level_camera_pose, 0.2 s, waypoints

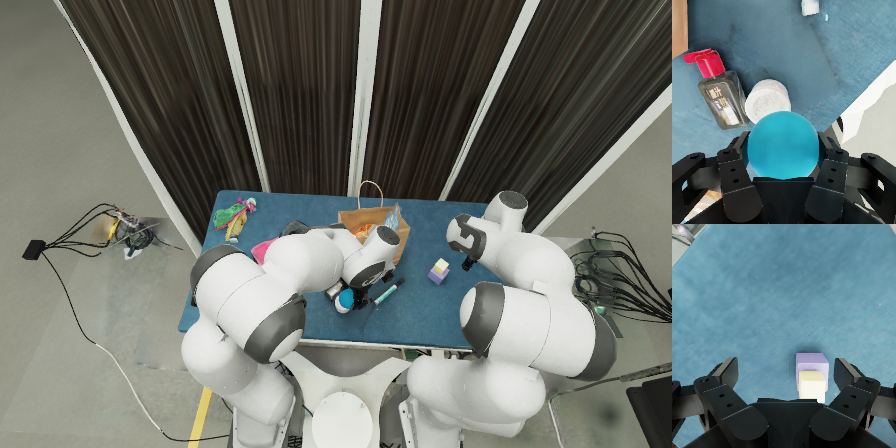R 458 1062 538, 2 100 0, -70 1 -72, 85. L 53 1118 426, -27 95 -16, 48 0 -88, 55. Camera 1229, 1 85 53, 100 -1 0
R614765384502600500430501428085 L513779356473595484548500412055

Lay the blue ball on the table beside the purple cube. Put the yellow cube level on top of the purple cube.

R622759383500600500431500428085 L523779356472595483551500414014
